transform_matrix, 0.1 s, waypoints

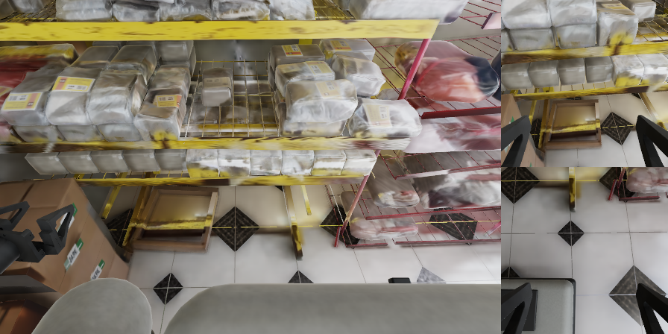R 236 -281 -216, 62 0 -79, 1 -100 0, 89. L 325 449 110, 96 -7 -26, -8 -100 0, 89. Base. Camera 64 61 505, 69 0 -73, 0 -100 0
right matrix: 0.788 0.006 0.616 0.236 0.007 -1.000 0.000 -0.281 0.616 0.005 -0.788 -0.216; gripper: 0.089
left matrix: 0.263 -0.077 0.962 0.325 -0.022 -0.997 -0.073 0.449 0.965 -0.002 -0.263 0.110; gripper: 0.089
base: 0.000 0.000 0.000

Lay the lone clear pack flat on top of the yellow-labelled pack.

right matrix: 0.783 0.007 0.622 0.237 0.009 -1.000 0.000 -0.281 0.622 0.006 -0.783 -0.216
left matrix: 0.263 -0.085 0.961 0.325 -0.024 -0.996 -0.081 0.449 0.964 -0.001 -0.264 0.109
base: 0.022 -0.018 0.003
